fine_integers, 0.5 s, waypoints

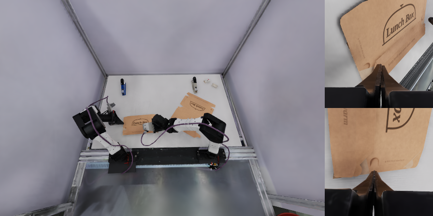R 219 72 32, 31 54 -78, 90 11 43, 0. L 242 333 50, 25 -76 -60, -9 -64 76, 0. Camera -140 39 951, 49 -1 -87, -3 -100 0
21891,7196,3168,-17751,-22685,-9936,0,24235,33328,4987,22378,308,3386,0

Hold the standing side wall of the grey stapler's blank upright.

22886,3193,8666,-21507,-18334,-11630,1149,24249,28602,8073,22251,805,3955,776
